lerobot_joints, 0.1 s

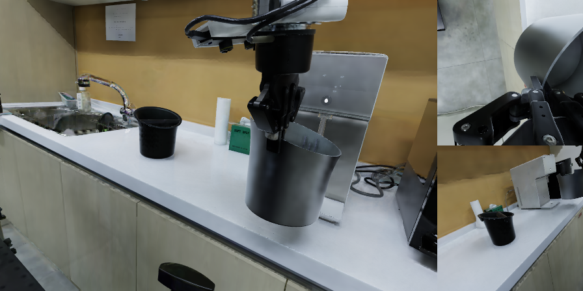R joints -23 -9 -21 -133 8 134 48, 398 -353 216, 20 -3 -98, 97 -13 20, 5. Camera 45 -467 310, 82 50 -28, 55 -83 11
{"j1.pos": -23.0, "j2.pos": -8.9, "j3.pos": -21.0, "j4.pos": -132.6, "j5.pos": 7.8, "j6.pos": 134.3, "j7.pos": 47.8, "grip.pos": 6}

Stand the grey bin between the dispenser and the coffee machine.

{"j1.pos": -25.2, "j2.pos": 2.0, "j3.pos": -23.9, "j4.pos": -120.9, "j5.pos": 11.4, "j6.pos": 133.0, "j7.pos": 53.1, "grip.pos": 0}
